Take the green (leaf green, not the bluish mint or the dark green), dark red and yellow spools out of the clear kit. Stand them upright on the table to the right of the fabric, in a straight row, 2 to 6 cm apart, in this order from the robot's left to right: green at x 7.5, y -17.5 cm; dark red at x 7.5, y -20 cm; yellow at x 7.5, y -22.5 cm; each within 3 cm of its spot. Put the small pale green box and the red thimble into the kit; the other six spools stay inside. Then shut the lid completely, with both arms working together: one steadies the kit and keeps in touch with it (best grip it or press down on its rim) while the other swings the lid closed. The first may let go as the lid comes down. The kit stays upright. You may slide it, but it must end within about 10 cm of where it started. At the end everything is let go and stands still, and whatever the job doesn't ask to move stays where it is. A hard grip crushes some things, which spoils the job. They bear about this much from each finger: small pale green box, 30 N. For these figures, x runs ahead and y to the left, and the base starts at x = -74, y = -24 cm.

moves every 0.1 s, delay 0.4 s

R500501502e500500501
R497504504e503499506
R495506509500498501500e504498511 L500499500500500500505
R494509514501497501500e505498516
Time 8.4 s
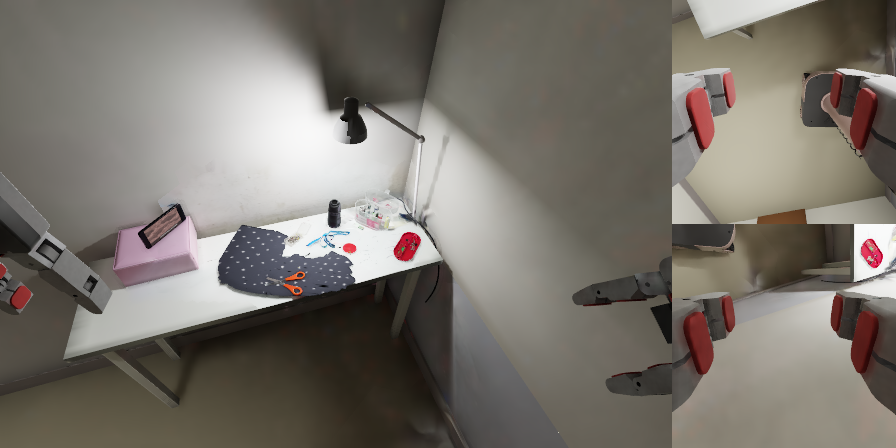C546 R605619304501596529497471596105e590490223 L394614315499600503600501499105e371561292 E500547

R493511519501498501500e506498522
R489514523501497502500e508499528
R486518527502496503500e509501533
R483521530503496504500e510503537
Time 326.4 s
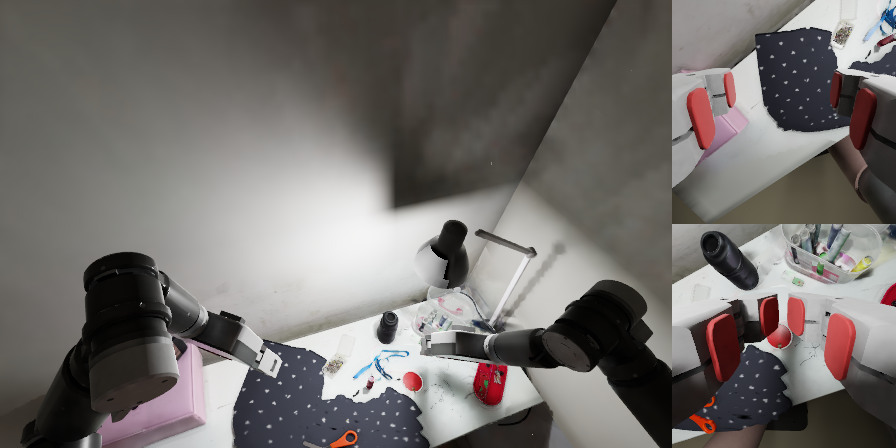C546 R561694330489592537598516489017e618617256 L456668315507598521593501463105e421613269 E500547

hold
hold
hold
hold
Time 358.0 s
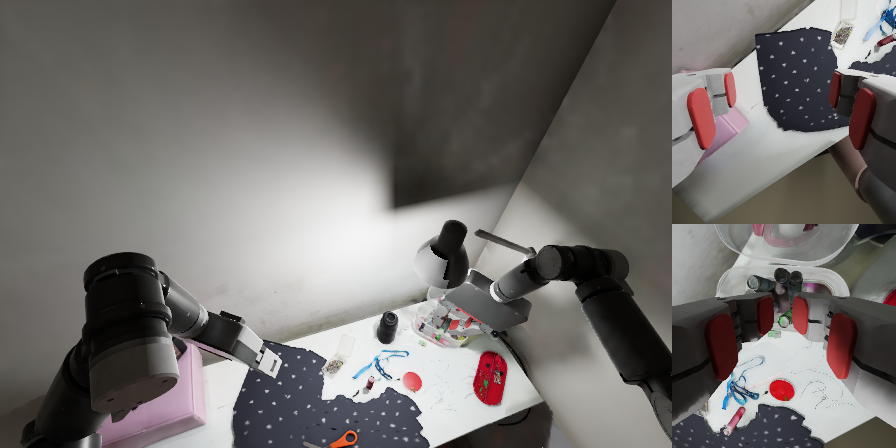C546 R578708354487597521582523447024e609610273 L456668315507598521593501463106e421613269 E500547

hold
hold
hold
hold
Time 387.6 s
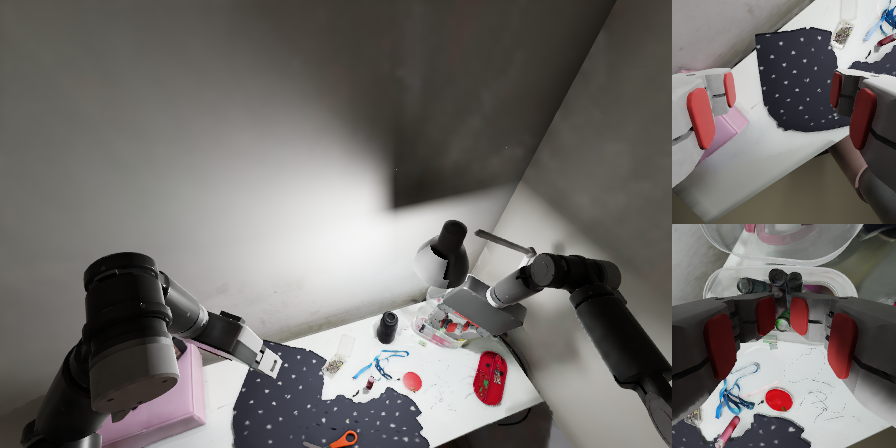C546 R578714354486597522582523448019e608610273 L456668315507598521593501463105e421613269 E500547

hold
hold
hold
R499500501500500500505
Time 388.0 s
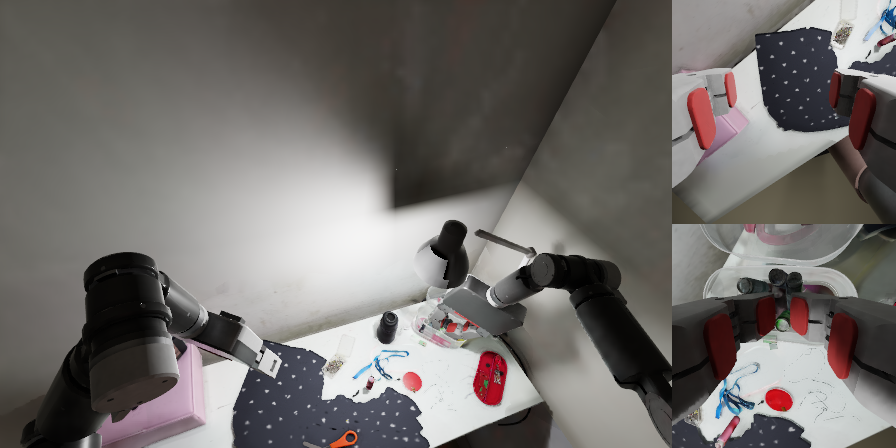C546 R578714354486597522582523448019e608610273 L456668315507598521593501463104e421613269 E500547

R498500502500500500505
R498500501
hold
R499501500501500499500
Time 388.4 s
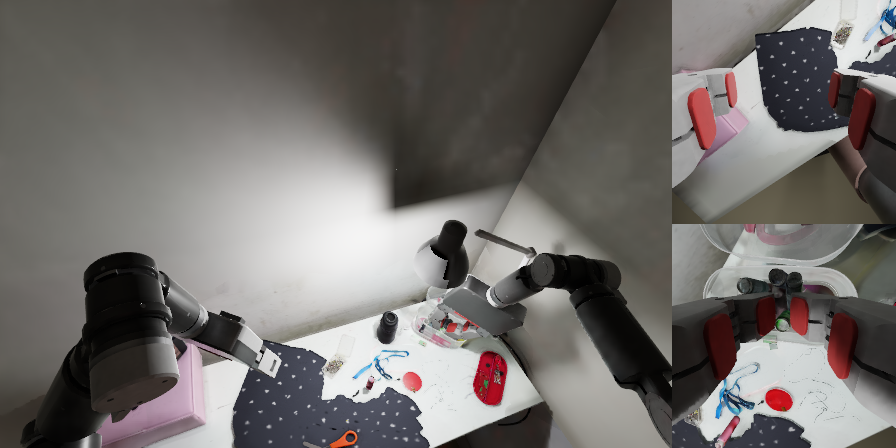C546 R578715354486597522582523448021e608610273 L456668315507598521593501463105e421613269 E500547

hold
R499500500501500498500
R500500500
R499501499501500499500
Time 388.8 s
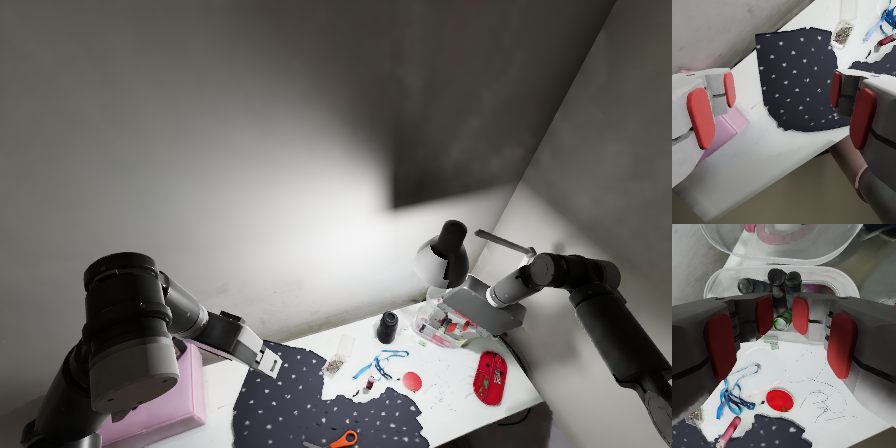C546 R578715355486597522582523447023e607610273 L456668315507598521593501463105e421613269 E500547

R499501499501500498500
hold
R499500500501500498500
R500500500502501498500
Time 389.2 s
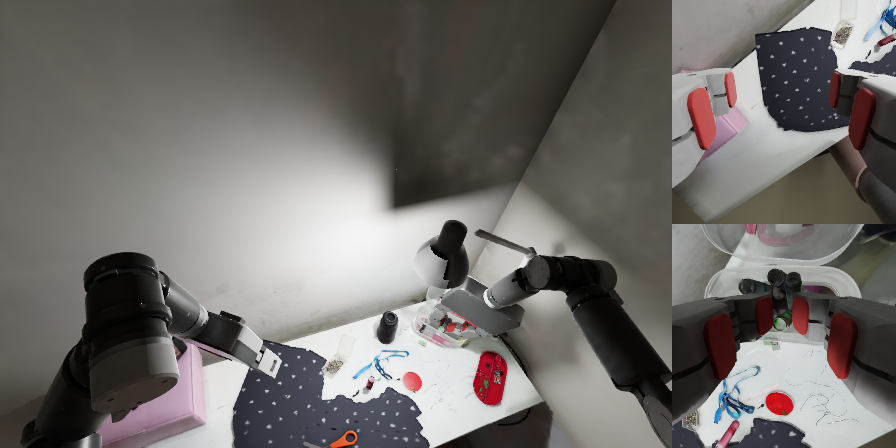C546 R578715355489597523582522448024e607611272 L456668315507598521593501463104e421613269 E500547

R499500499502501498500
hold
R499500500501500498500
R499500500
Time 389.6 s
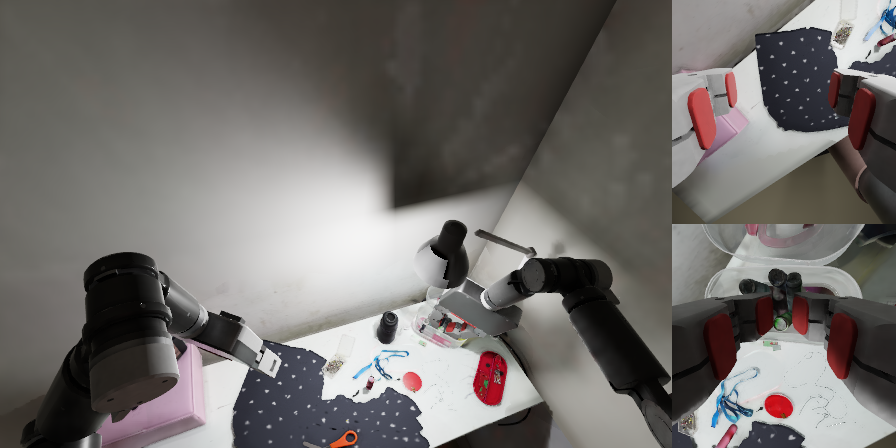C546 R577715355491596525583521448023e606612272 L456668315507598521593501463105e421613269 E500547

R499501499501500498500
hold
hold
hold
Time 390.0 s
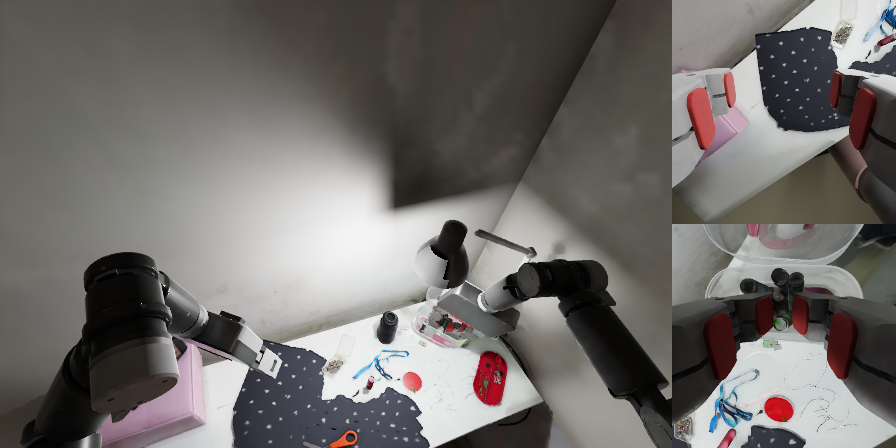C546 R577714355493596527583520448023e606612270 L456668315507598521593501463105e421613269 E500547

hold
hold
hold
hold
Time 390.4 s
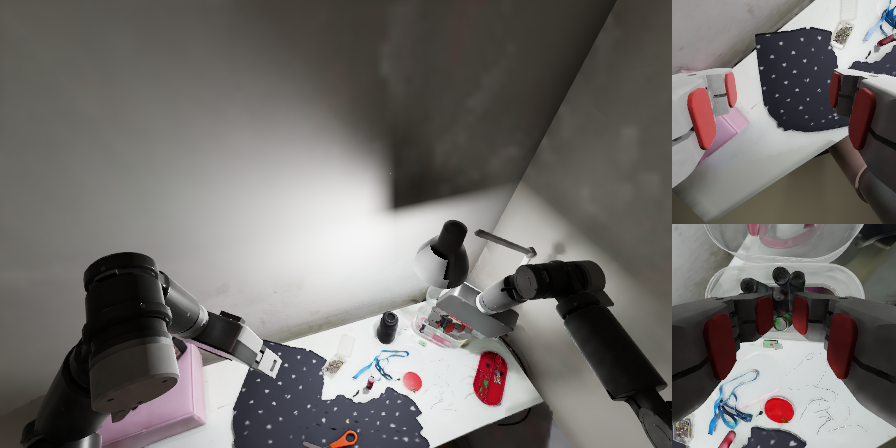C546 R577715355495596527583520448023e606613270 L456668315507598521593501463104e421613269 E500547

hold
hold
hold
hold
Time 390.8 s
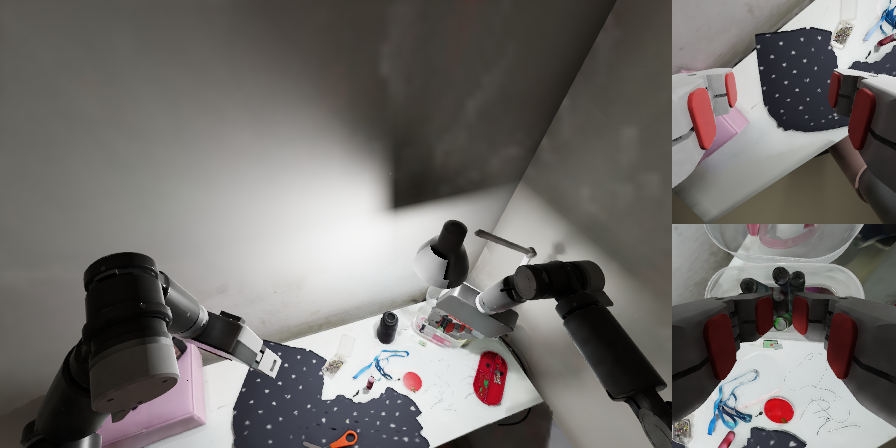C546 R577715355495596528583519448023e605613270 L456668315507598521593501463105e421613269 E500547

hold
hold
hold
hold
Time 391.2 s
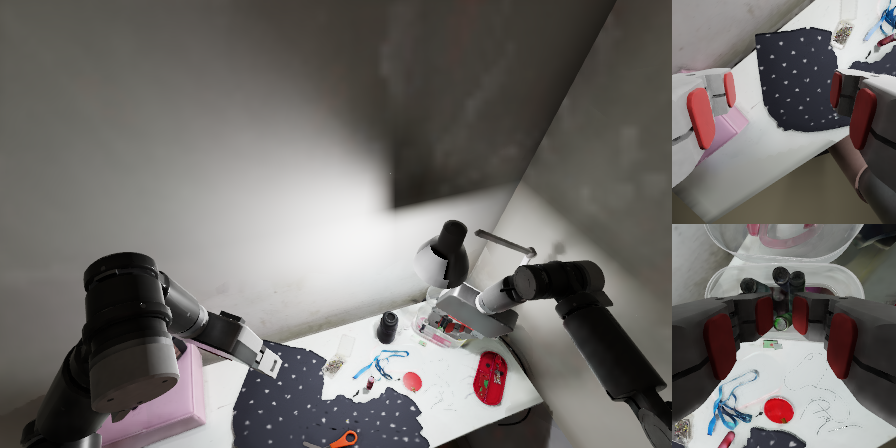C546 R577715355495596528583519448023e605613270 L456668315507598521593501463105e421613269 E500547

hold
hold
hold
hold
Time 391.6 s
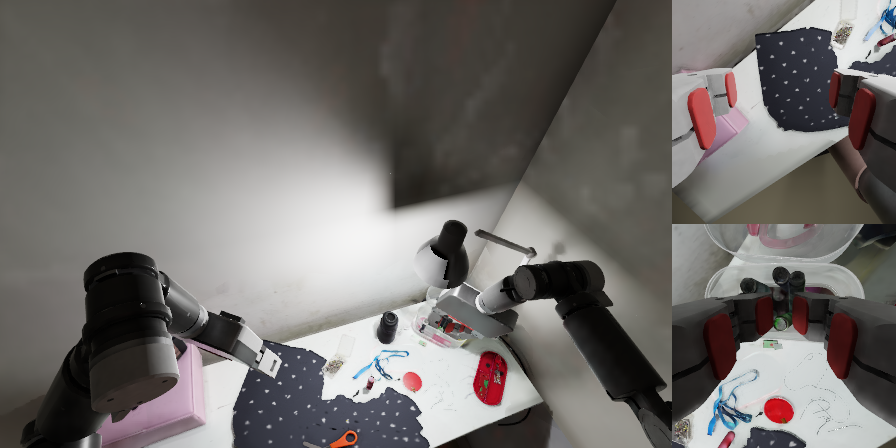C546 R577715355495596528583519448023e605613270 L456668315507598521593501463104e421613269 E500547

hold
hold
hold
hold
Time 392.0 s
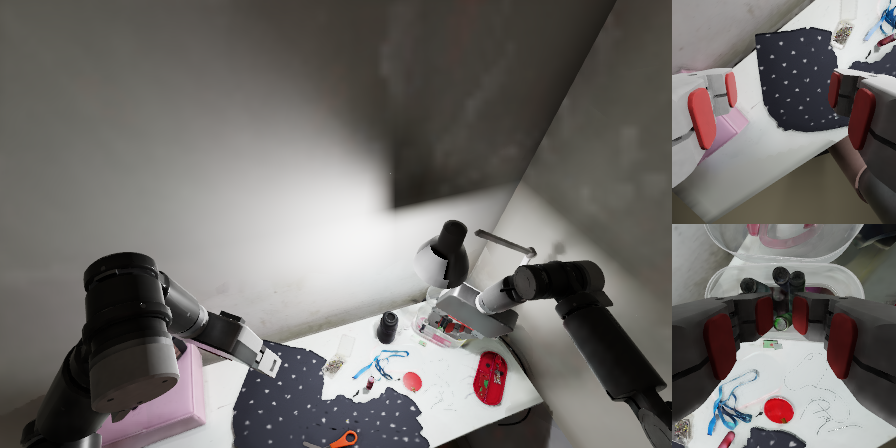C546 R577715355495596528583519448023e605613270 L456668315507598521593501463105e421613269 E500547

hold
hold
hold
hold
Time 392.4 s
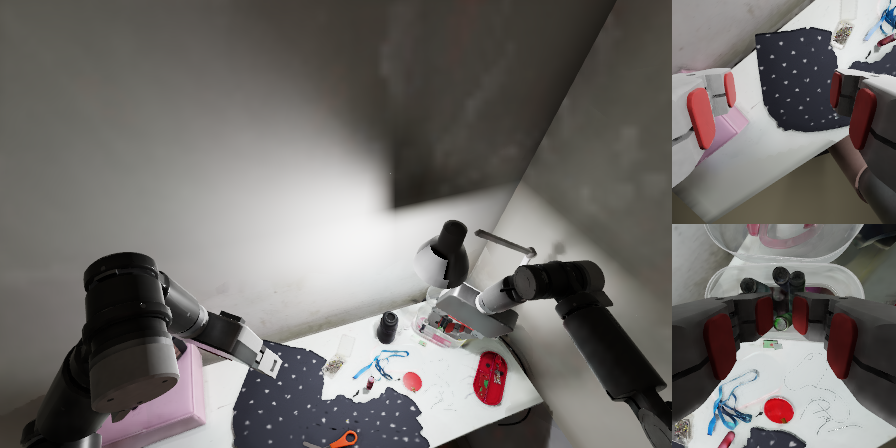C546 R577715355495596528583519448023e605613270 L456668315507598521593501463106e421613269 E500547

hold
hold
hold
hold
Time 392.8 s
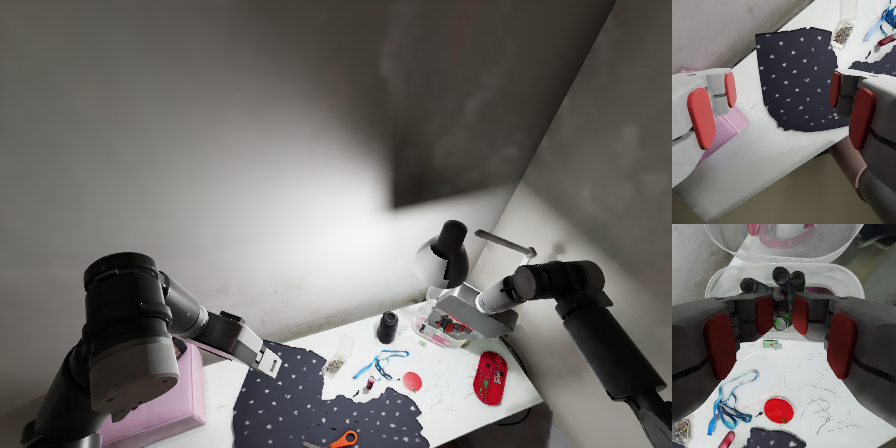C546 R577715355495596528583519448023e605613270 L456668315507598521593501463104e421613269 E500547

hold
hold
hold
hold
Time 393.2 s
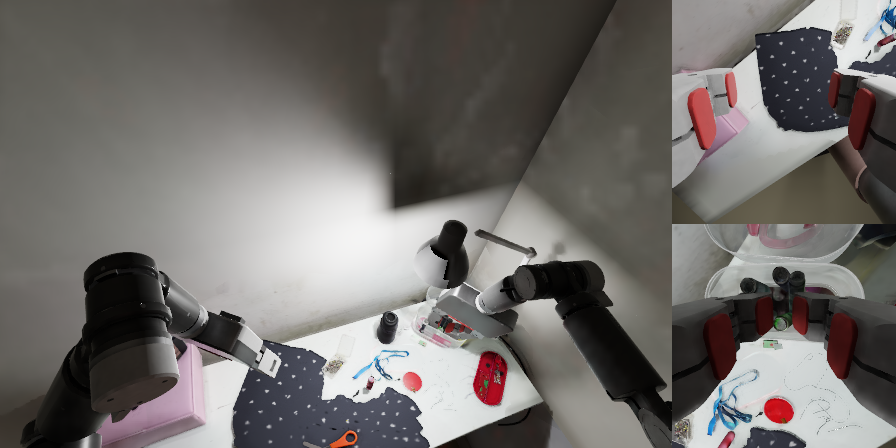C546 R577715355495596528583519448023e605613270 L456668315507598521593501463105e421613269 E500547

hold
hold
hold
hold
